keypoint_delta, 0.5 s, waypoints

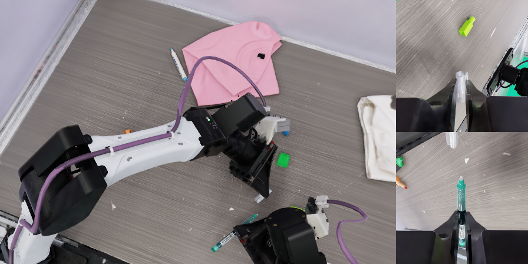R 86 647 26, -19 85 49, 49 52 -70, 9. L 142 675 114, 71 61 -37, 43 -78 -46, 11. Camera 740, 0 94 34, 100 1 0

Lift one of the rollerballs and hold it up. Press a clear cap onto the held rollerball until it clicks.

R500498500505504496496495508 L517491497502477482517464469
